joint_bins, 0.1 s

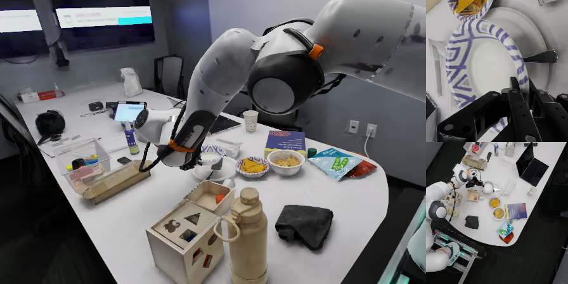R joints 29 68 -23 -66 -23 124 20, 744 49 101, 11 -63 -77, -18 75 -64, 13. Camera 30 534 592, 71 -56 -43, -65 -75 -9

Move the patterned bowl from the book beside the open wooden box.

130 128 130 127 127 130 127 37
